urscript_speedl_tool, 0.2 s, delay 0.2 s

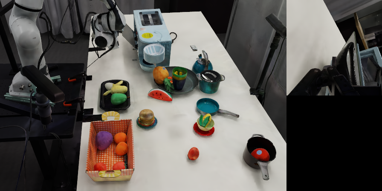R -158 810 1646, 19 23 95, 46 -88 12, 56. Camera 962, 0 64 77, 100 0 0

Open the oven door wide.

speedl(in_tool([0.003, 0.001, 0.001, 0.00, 0.00, 0.00]), a=5)
rq_move(93)
